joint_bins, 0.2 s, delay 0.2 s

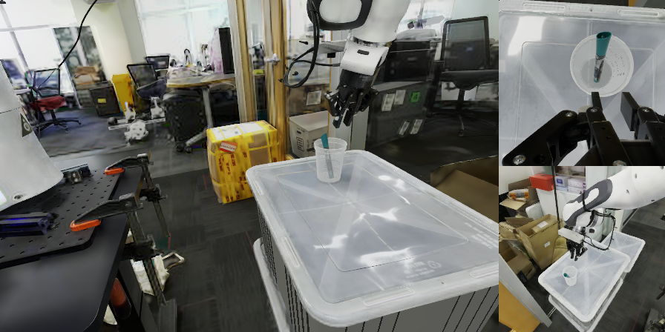R joints 14 53 -20 -83 48 123 60, 709 64 189, 0 40 -92, 100 0 0, 27. Camera 328 -520 386, 19 89 -42, 96 -25 -9

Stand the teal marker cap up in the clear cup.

128 128 128 128 128 128 128 77
